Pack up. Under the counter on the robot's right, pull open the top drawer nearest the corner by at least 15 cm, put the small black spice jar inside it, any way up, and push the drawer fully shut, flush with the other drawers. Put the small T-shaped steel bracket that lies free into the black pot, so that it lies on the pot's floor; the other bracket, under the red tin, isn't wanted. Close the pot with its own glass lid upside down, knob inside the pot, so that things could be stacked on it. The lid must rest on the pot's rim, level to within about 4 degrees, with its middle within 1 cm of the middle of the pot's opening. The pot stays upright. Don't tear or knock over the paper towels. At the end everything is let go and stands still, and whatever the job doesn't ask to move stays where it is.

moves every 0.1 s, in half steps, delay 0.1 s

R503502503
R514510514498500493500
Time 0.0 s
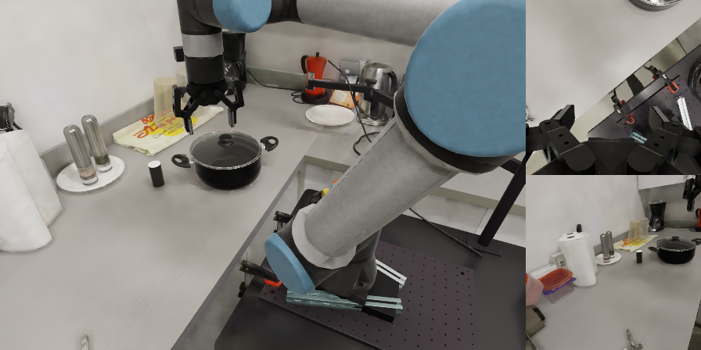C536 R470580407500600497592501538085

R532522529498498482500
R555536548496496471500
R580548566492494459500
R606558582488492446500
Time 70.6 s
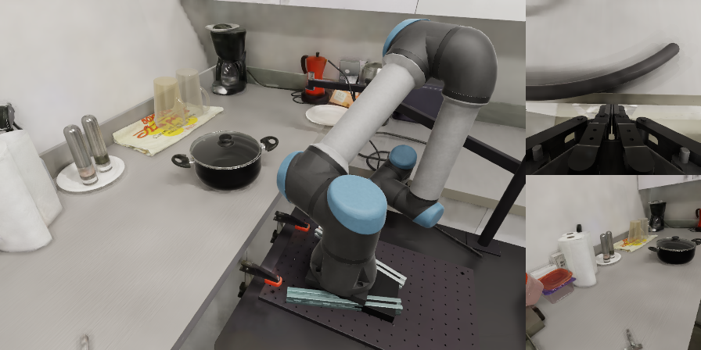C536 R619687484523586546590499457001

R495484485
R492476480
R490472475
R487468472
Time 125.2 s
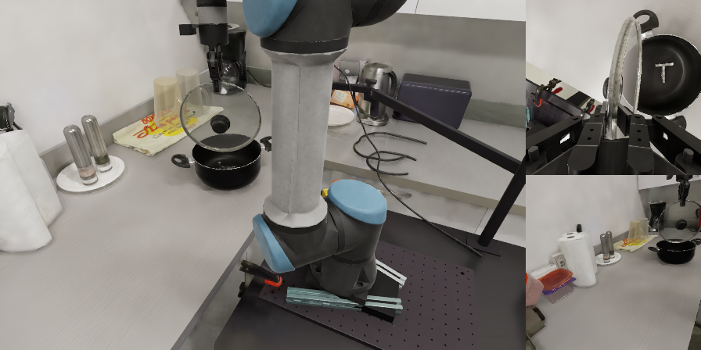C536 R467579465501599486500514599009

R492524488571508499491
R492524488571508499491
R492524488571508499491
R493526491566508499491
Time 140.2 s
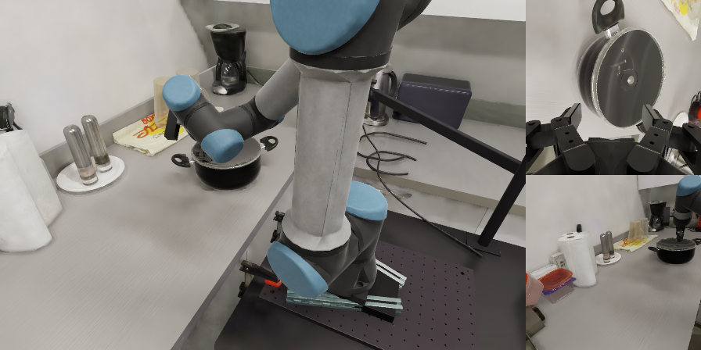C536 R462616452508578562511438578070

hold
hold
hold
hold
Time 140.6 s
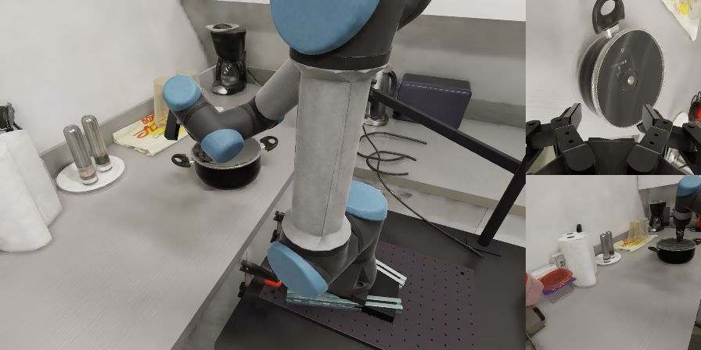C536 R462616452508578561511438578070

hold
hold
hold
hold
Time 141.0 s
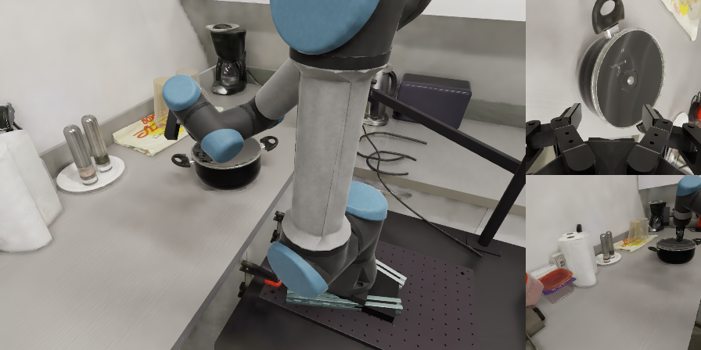C536 R462616452508578561511438578070

done
